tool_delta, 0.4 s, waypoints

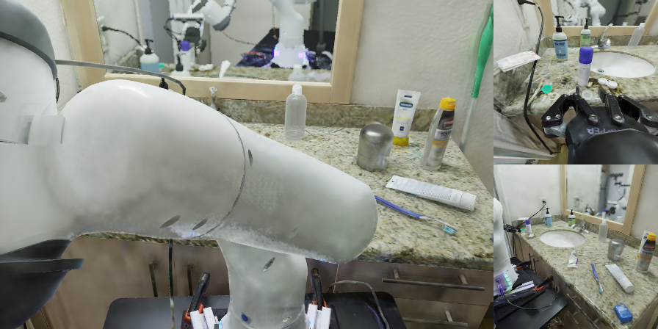R -387 532 680, 21 36 91, 97 1 -23, 50. Camera 577, 0 53 85, 100 0 0

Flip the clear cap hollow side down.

R480504525504499498499
